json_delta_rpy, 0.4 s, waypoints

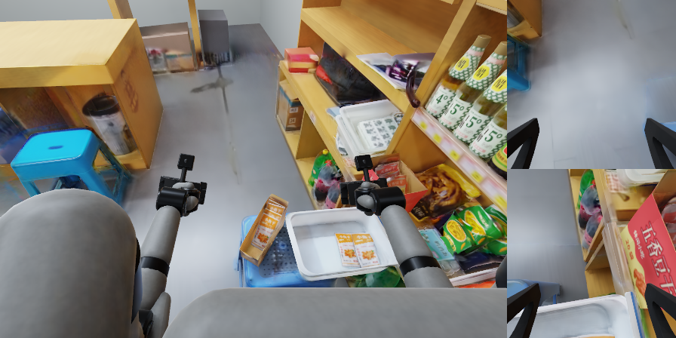R 586 -278 175, 72 -12 -68, 0 -98 17, 89. L 585 284 182, 73 14 -66, -1 -97 -22, 89. Base. Camera 61 59 805, 70 1 -72, 0 -100 0

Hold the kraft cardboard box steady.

{"right": {"position": {"x": -2.9, "y": 5.0, "z": 2.0}, "rotation": {"roll": -0.6, "pitch": 1.0, "yaw": 1.0}, "grip": 0.54}, "left": {"position": {"x": 0.1, "y": -1.7, "z": 4.4}, "rotation": {"roll": 0.1, "pitch": -0.7, "yaw": -0.3}, "grip": 0.55}, "base": {"forward": 0.3, "left": 0.1, "turn_left": 0.0}}
